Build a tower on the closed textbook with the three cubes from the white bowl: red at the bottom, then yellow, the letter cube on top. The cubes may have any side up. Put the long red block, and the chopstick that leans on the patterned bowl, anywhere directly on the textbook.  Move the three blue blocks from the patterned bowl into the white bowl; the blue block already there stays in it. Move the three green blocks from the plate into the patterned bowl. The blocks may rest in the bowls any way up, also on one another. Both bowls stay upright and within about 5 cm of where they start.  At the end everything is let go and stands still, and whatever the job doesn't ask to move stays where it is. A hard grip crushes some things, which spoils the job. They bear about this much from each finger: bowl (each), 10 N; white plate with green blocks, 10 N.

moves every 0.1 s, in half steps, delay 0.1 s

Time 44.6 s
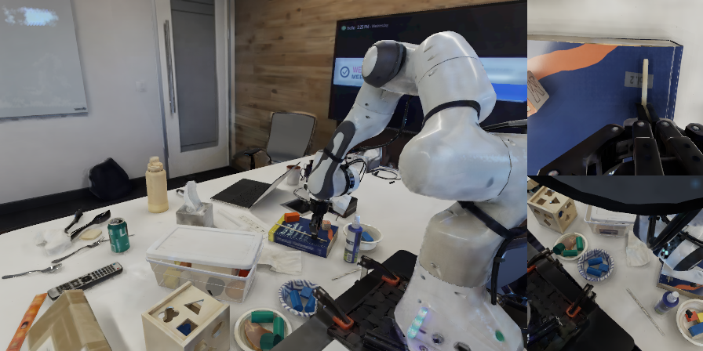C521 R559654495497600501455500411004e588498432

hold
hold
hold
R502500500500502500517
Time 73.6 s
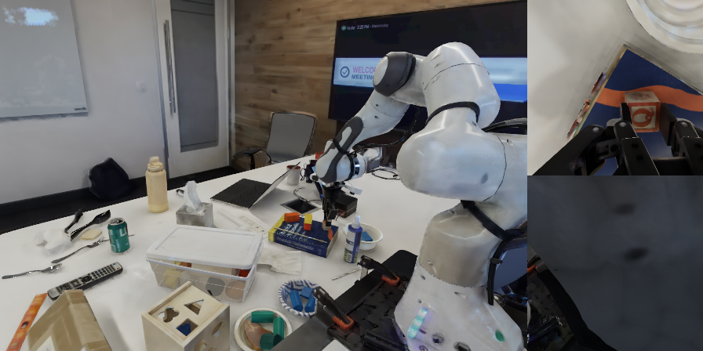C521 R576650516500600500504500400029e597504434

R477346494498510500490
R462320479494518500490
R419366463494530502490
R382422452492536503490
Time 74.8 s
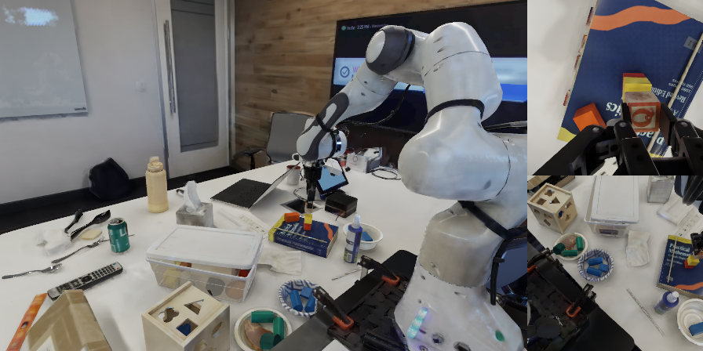C521 R555630516501600500487500401029e588492429

R498494494
R499494492
R499494492
R501494494
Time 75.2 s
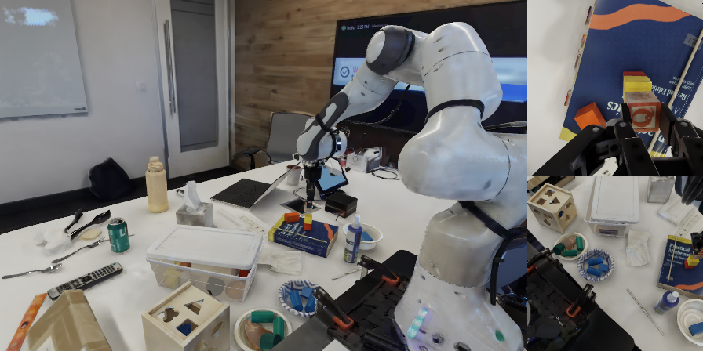C521 R555630516500600500484500401029e588492429

R501494494
R501496494
R501496494
R501498494
hold
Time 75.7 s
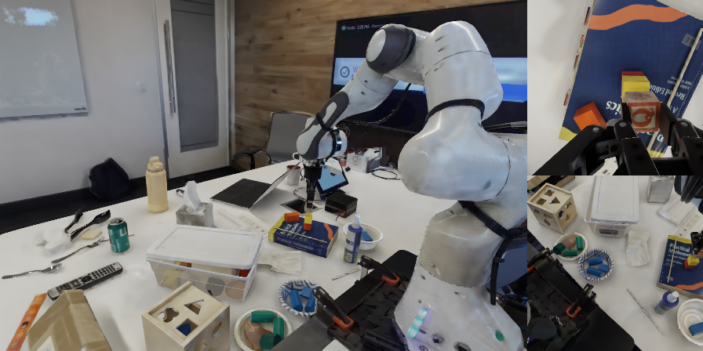C521 R555629515500600500484500401029e588492428

hold
hold
hold
hold
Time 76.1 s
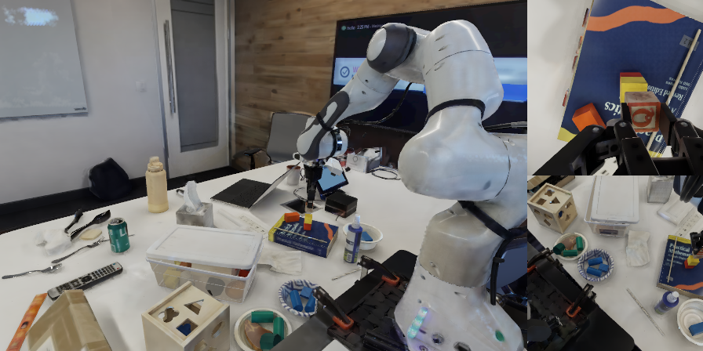C521 R555629515500600500484500401029e588491428

hold
R497516506504506498490
R497530510508512495490
R499540508508510495490
R500546506505504494490
R502538502503500494490
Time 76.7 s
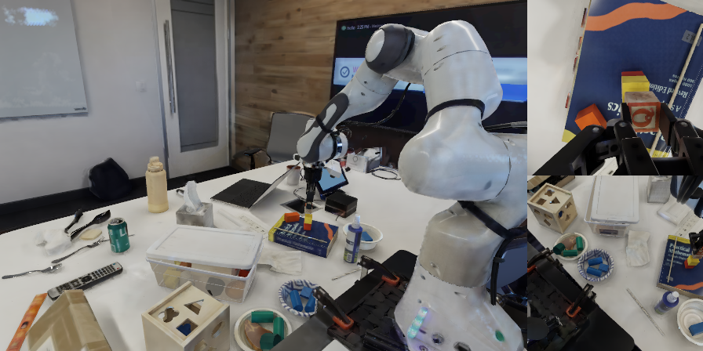C521 R555631515500600502479502402029e587492428

R504528502
R506518503
R506514505
R505512508
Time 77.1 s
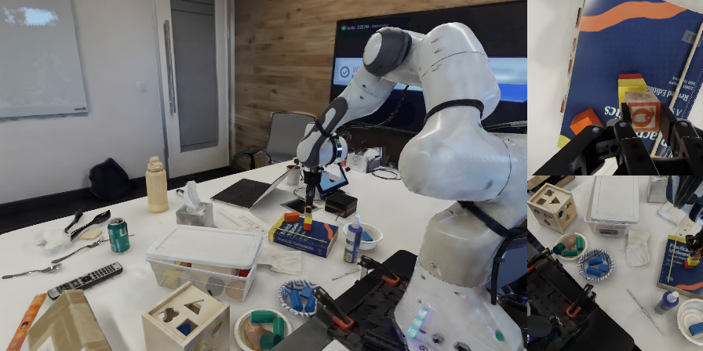C521 R555634514500600503478503402029e586493429

R505512508
R505510508
R505512508
R503510508
R500510506
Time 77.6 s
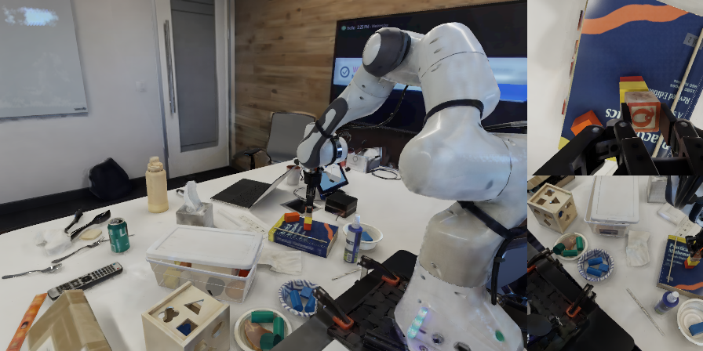C521 R555634514502600503479504402029e586493429

R499506508
R501504508
R501500508
R500502506
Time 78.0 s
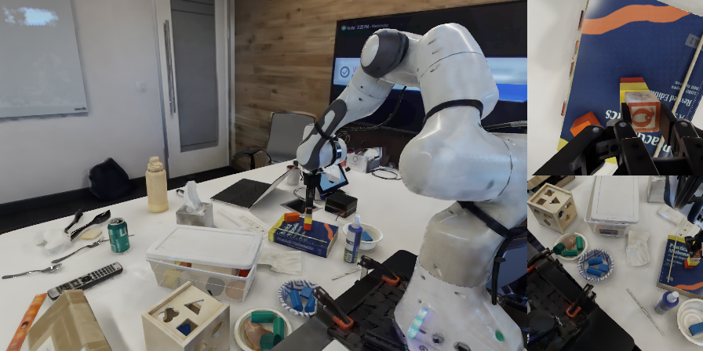C521 R555635514503600504479504402029e585494429

R500502504
hold
hold
hold
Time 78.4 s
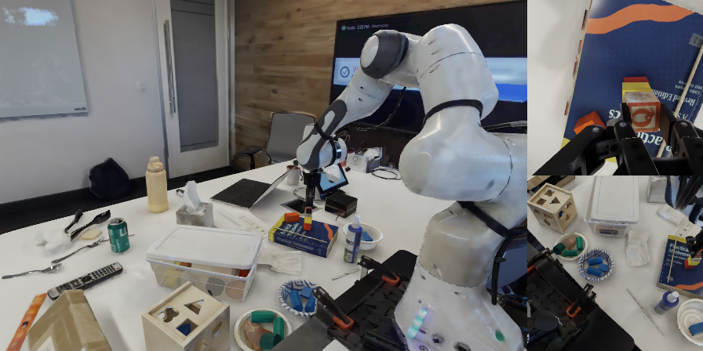C521 R555635515503600504479505402029e585494429

hold
hold
R500500498498500500514
R500500498498500500513
R500500498498500500513
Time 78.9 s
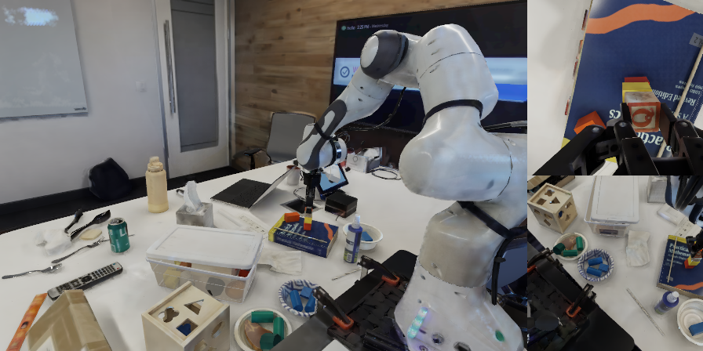C521 R555635515503600504479505402033e585494430

R500498498498500500506
R500476498
R498454498
R494426474
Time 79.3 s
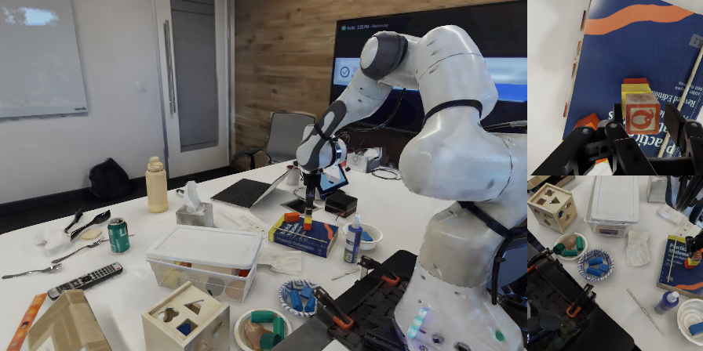C521 R555636515503600504479504402042e585494429

R490400449500502502500
R483416397498522500500
R482438351494542499500
R479474319494564495493
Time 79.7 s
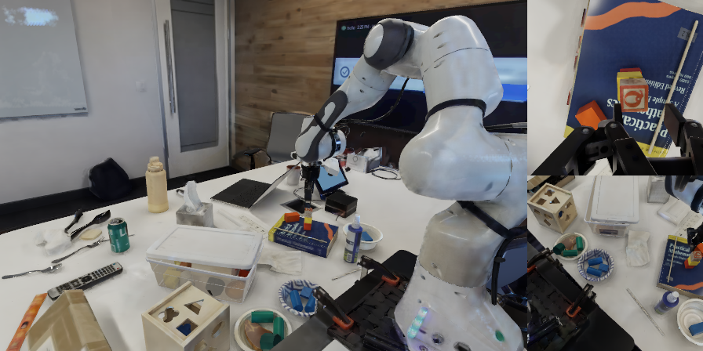C521 R553627512504600504475505403042e584488425

R478498311493576493493
R481508317497588490495
R484512327499594490500
R486510335503600488500
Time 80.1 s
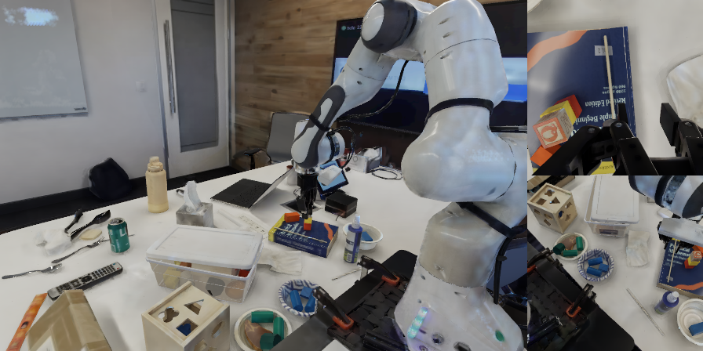C521 R548629487509600497441503419035e578479418

R489508340505602486500
R487508343507604485500
R487508345509606483500
R487512345508604481500
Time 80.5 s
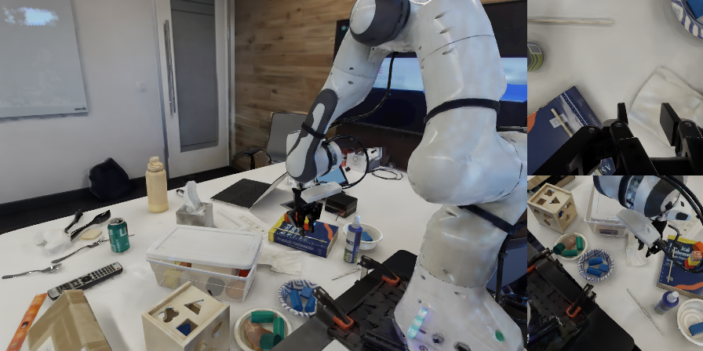C521 R545634465516598491410510458035e568476412

R487516347510602481500
R485524347512596481500
R487530349512592481500
R490540354511582483500
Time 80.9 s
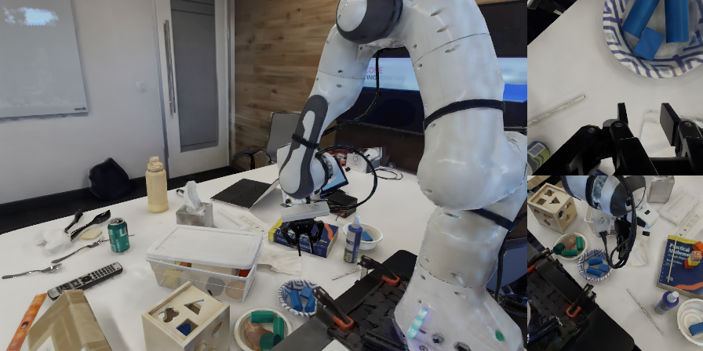C521 R541639444521597486403522506035e559475406

R495550364511572485500
R506556399509550489500
R514556429505534494500
R517538462504520498500
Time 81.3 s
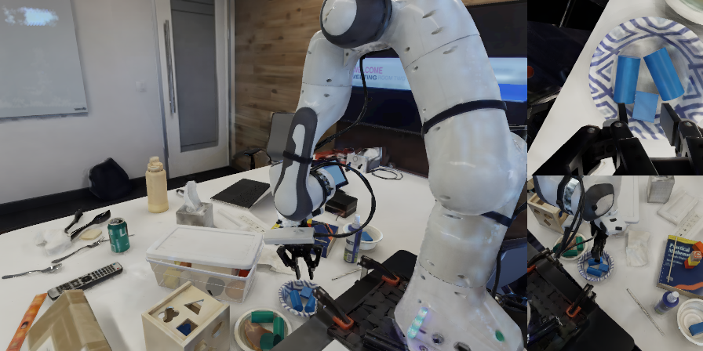C521 R538646425524595482412529537035e550478403

R517520485504514500500
R514506495504508502500
R508496497502506502500
R506494496502506502500
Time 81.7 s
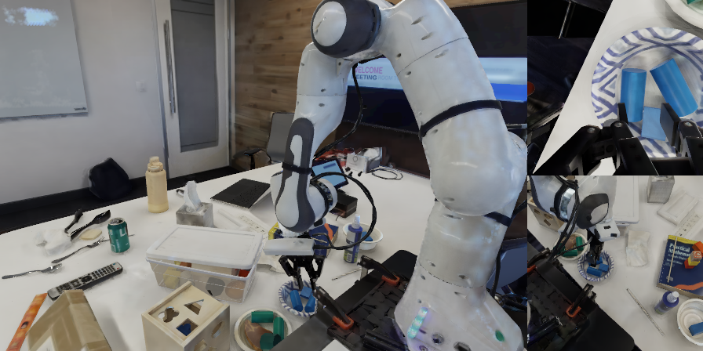C521 R539651422525595482414530541035e547481404

R506494496
R505494494
R505494494
R505494494
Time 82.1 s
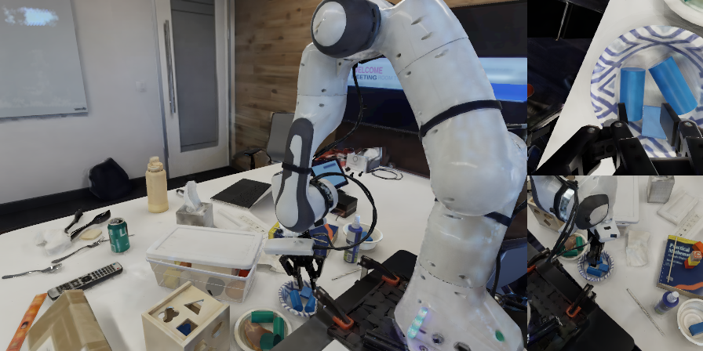C521 R540651422524595482415530544035e547481404

R504494496
R502492498
R500494500
R500494500
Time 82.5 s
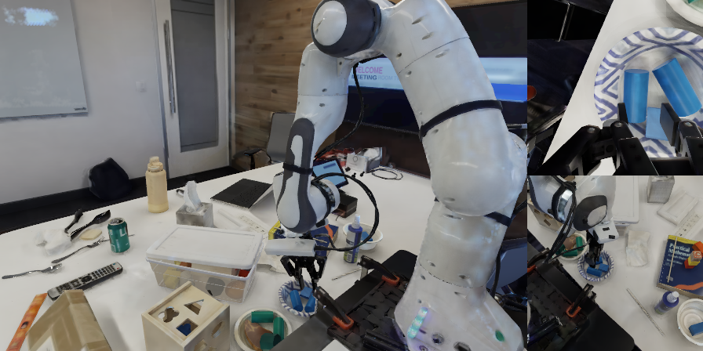C521 R540651421524595482415529544035e547481404

hold
hold
hold
hold
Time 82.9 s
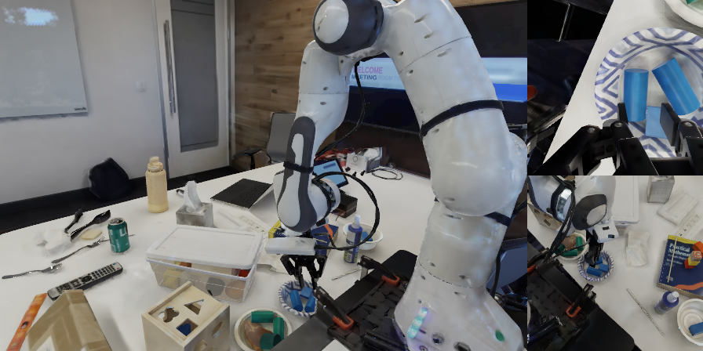C521 R540650421523596482415529544035e547480403

hold
R484496503495478506500
R471488508491458515500
R451484512486432525500
R439480517483414532500
R447498518484428527500
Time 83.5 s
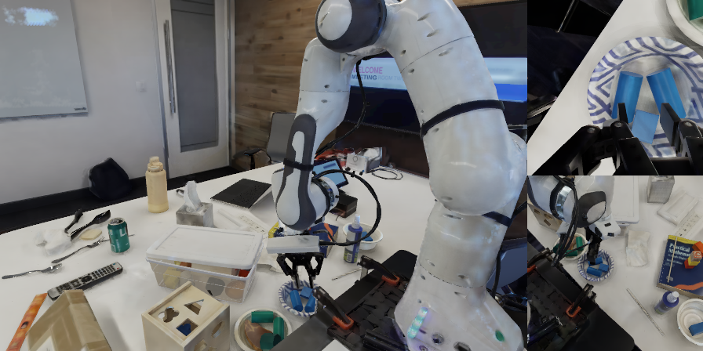C521 R536648421521596483406525523035e549479403

R457516518490446521500
R473520512493468513500
R478522506497482508500
R482522503497492506500
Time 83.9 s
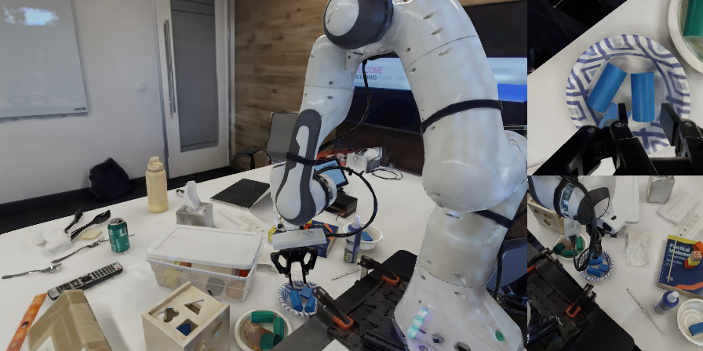C521 R532647423516597483401516497035e553478406

R484520505498494504500
R487518507
R487516509
R491516507
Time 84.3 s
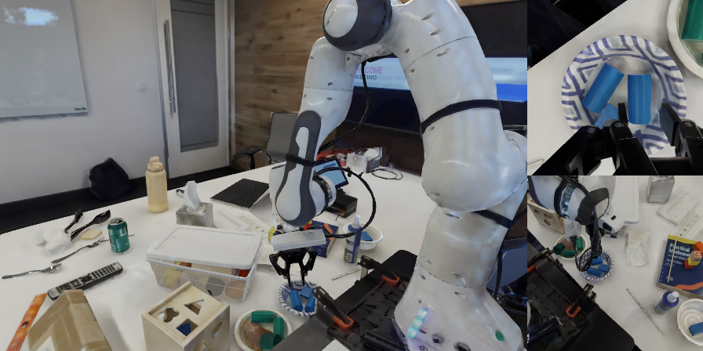C521 R531648422516597483401515494035e552479407

R494512504
R496508502
hold
hold
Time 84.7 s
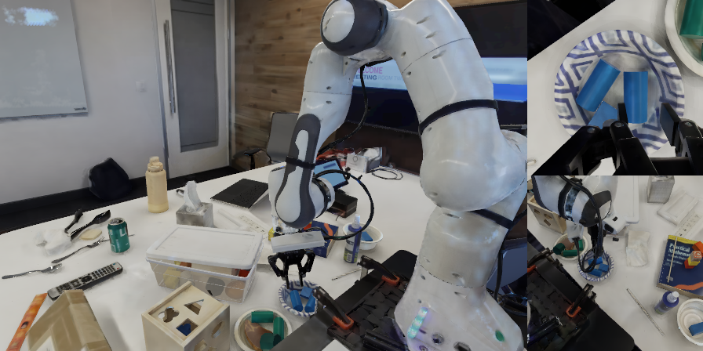C521 R530650423515597482401514493035e552481409

R500496498
R502494498
R502496500
R502496500
R502496500
R502496500
R502496500
R502496500
R502514498502502498500
R502532498502502496500
R502542496
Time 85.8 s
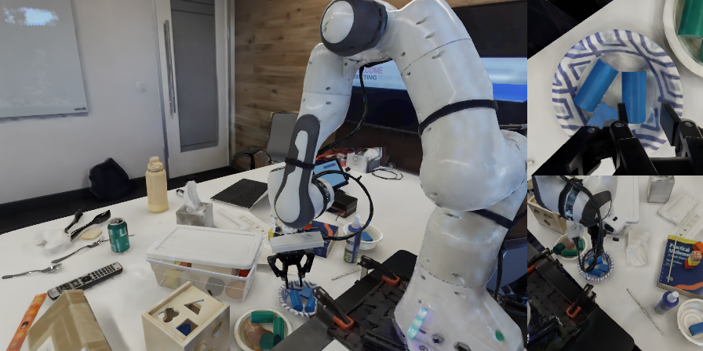C521 R530651423515597482401514493035e552482409

R504550496
R504554498
R504554500
R506552500
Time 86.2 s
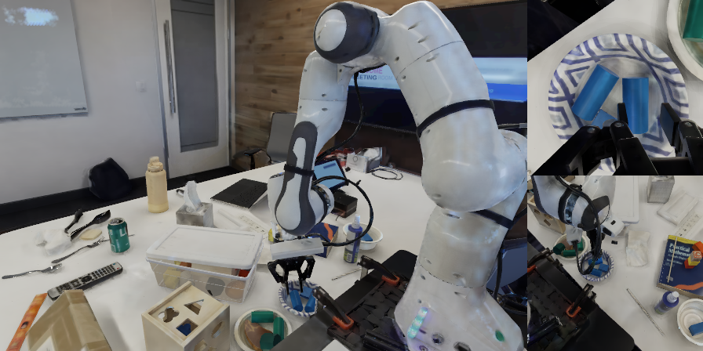C521 R530655422516597482401515494035e549485411

R506550500
R508540497
R508530497
R506520500
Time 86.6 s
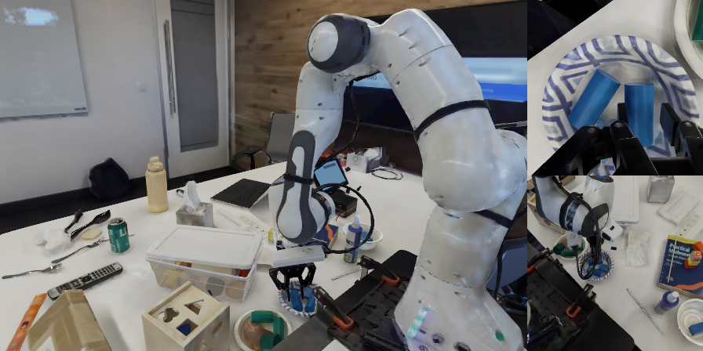C521 R531660420516597482401515494035e547489412

R502516504
R500512506
R500512506
R500512504
R500512504
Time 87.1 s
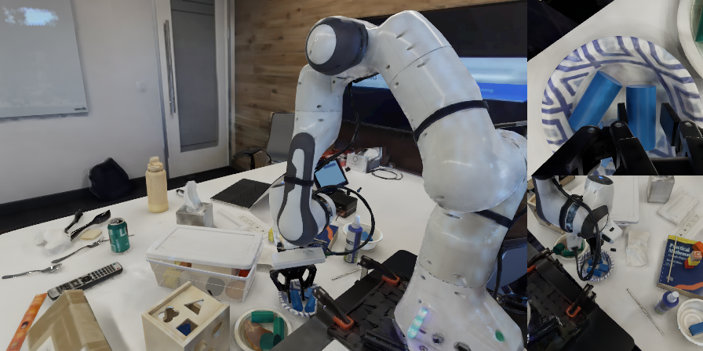C521 R532661420516597482401515494035e546490413

R500510502
R500506502
hold
hold
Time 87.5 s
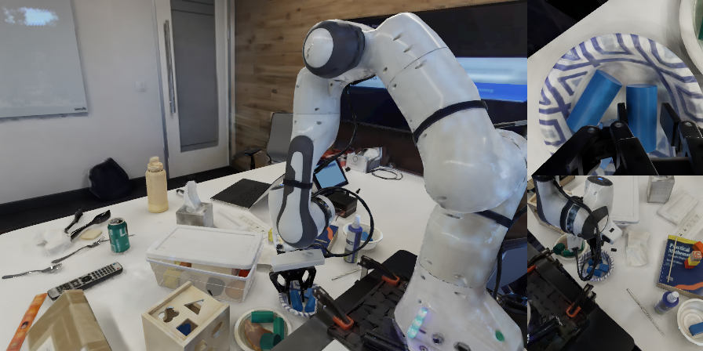C521 R532662421517597483401516494035e545491413

hold
hold
hold
R500498498500500500464
R500498498500500500464
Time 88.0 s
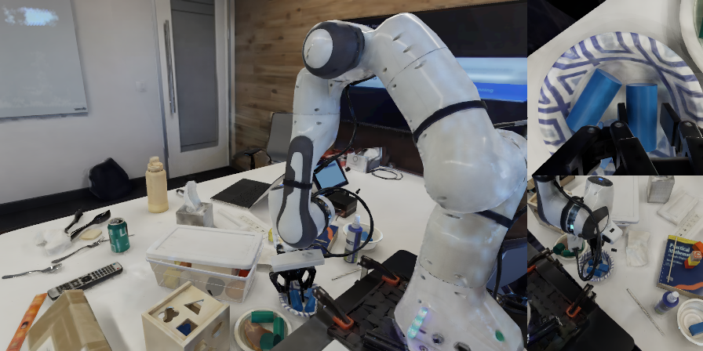C521 R532662421517597483401516494033e545492413

R500498498500500500468
R500498498500500500472
R500498498500500500472
R500498498500500500472
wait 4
R498478498
R496458498
R503416512
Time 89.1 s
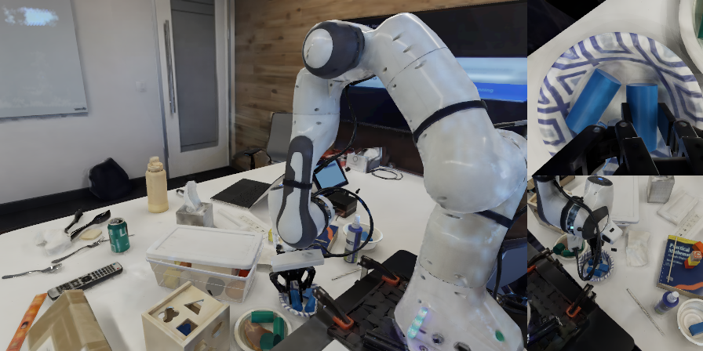C521 R531662421516597483401515494028e546490412

R516378523
R544350549
R570336568
R593336583
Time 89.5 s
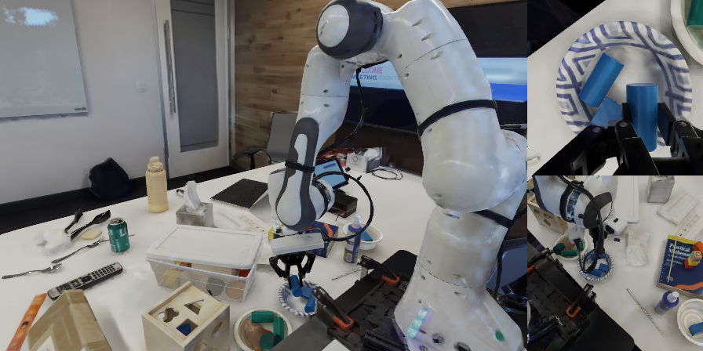C521 R532649427517597484401516495028e553481408

R603342586
R603348584494500502490
R597354580494500504490
R591358579494500504490
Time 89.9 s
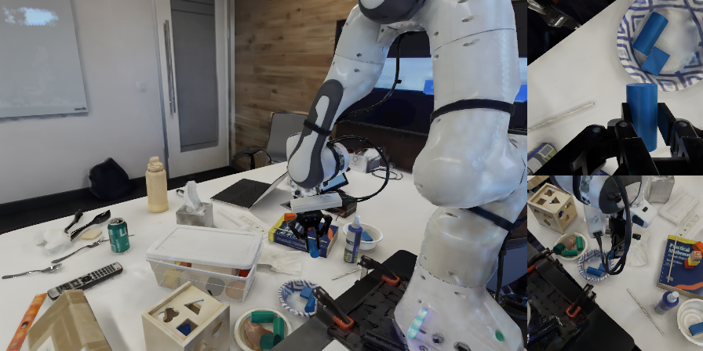C521 R547627443517597485402517496028e569467399

R589360583496498504490
R588362589497498506490
R586364593495498506490
R595390605495500506490
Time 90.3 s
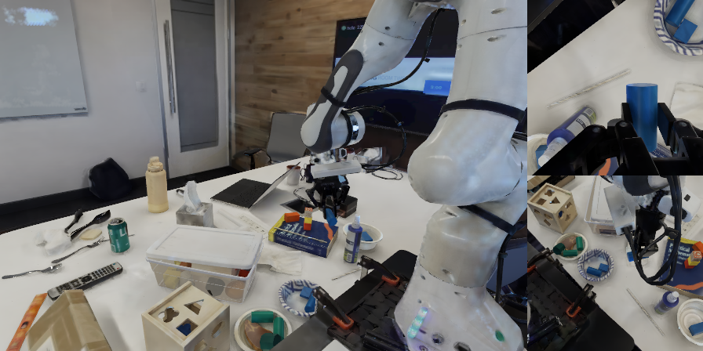C521 R561607457517598485401516496028e579459389

R600418616495500506490
R607466626493498507490
R609506631493498507490
R610542637491498507490
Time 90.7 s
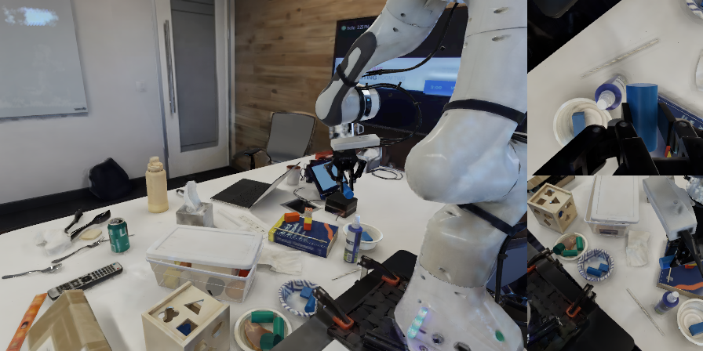C521 R578594474516598487401515498028e584459388

R608564642491498507490
R604582642491498507490
R600590644491498509490
R579624624493498509490
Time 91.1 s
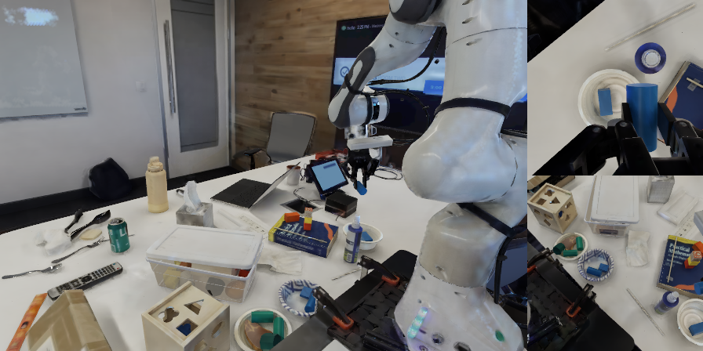C521 R596600492515598486401515498028e586467404

R557654606493498509490
R528680574495498508490
R508694551497496508490
R497682534497496508490
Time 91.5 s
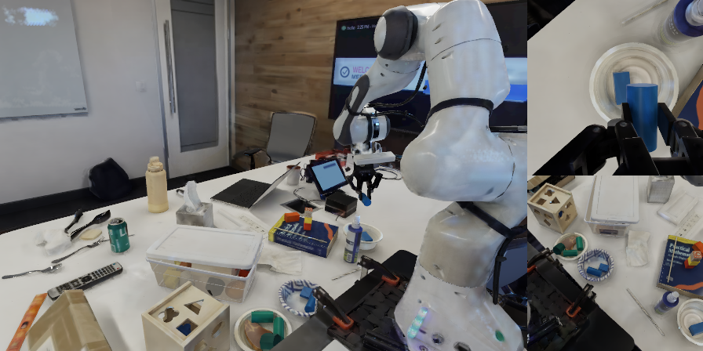C521 R606620504514598484401514499028e588482421

R492662527499496508490
R492630525499498508490
R492608525501500510490
R494586523501500510490
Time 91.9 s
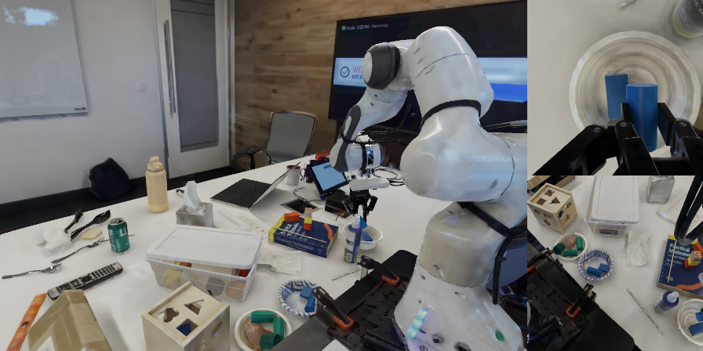C521 R606643505514597483401514497028e588497431

R494574521501500510490
R493560517501500508490
R493554515501500508490
R491538511501500508490
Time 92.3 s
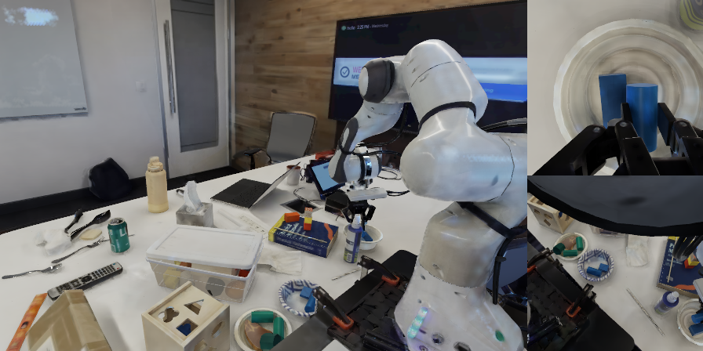C521 R606652506514597483401514497028e588504435

R491526507501500508490
R491518507501502508490
R491512507501502508490
R491510507501502508490
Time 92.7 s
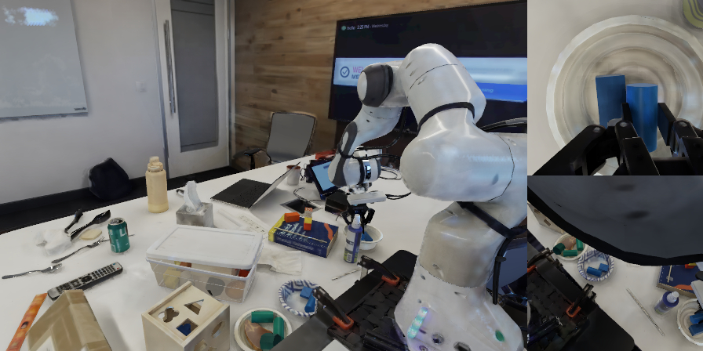C521 R606655506514597483401514497028e588507435

R491510507501502508490
R491512507501502508490
R491512507501502508490
R495510506501500508490
R499508506
R500506504
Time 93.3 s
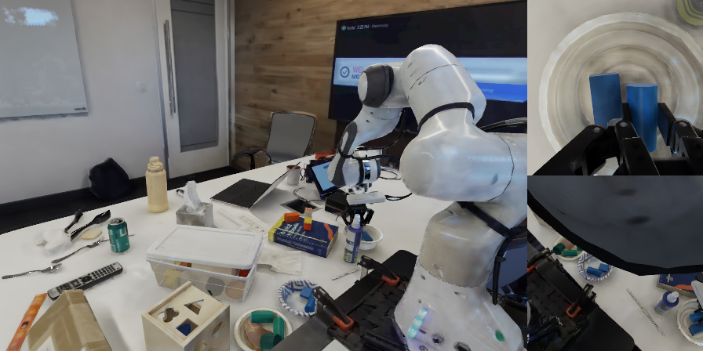C521 R605656506511598483401511498028e589507436

hold
hold
hold
hold
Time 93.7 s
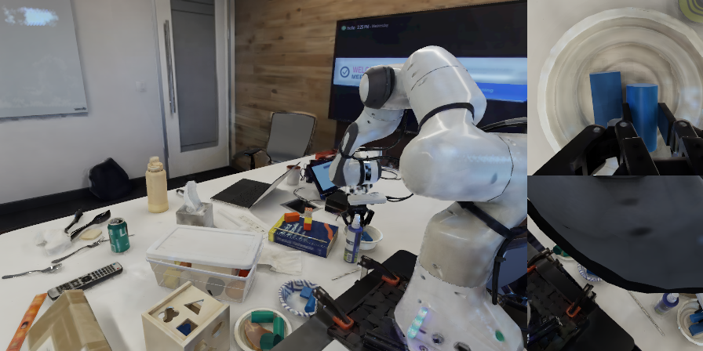C521 R605657507510598483401510498028e590508436

hold
hold
hold
R502498498500500498514
R502498498500500498511
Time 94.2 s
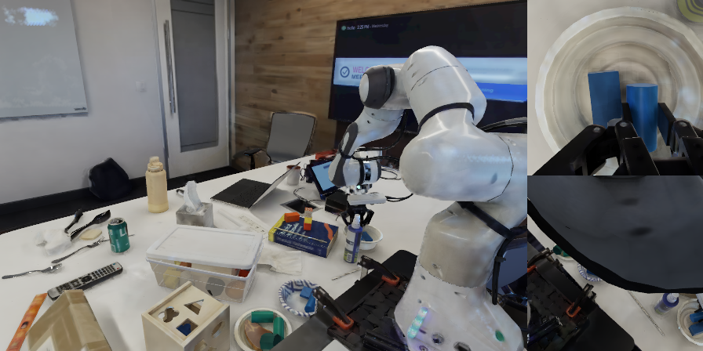C521 R605657507510598483401510497028e590508436

R500478502500500498511
R496458504
R493416511
R489378513
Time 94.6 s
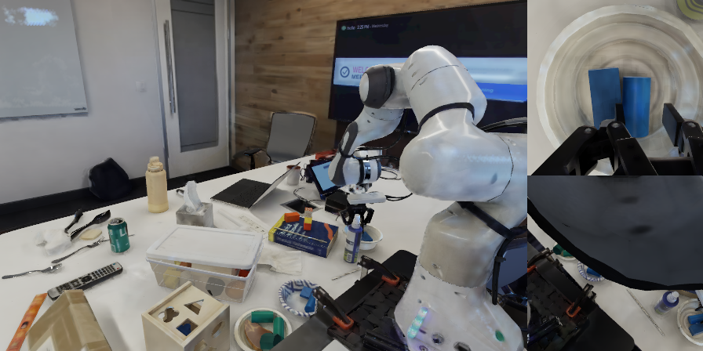C521 R605655508510598484401510497039e590507435

R485340511496502496500
R480316506496506496500
R466312479495510492500
R454316452497514490500
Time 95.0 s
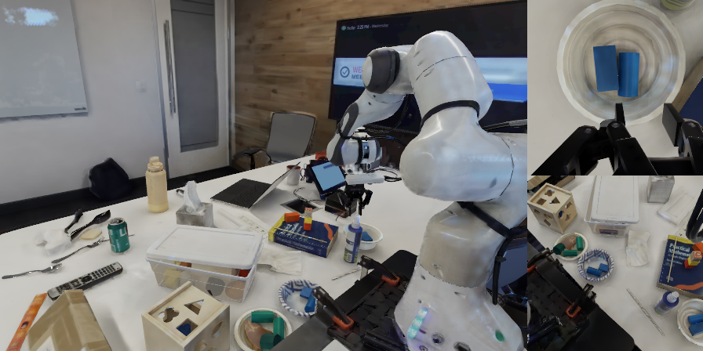C521 R602635514510598485401510498039e588497431

R434350405497518488500
R419380370497518486500
R412422337497520484500
R413450321497522482500
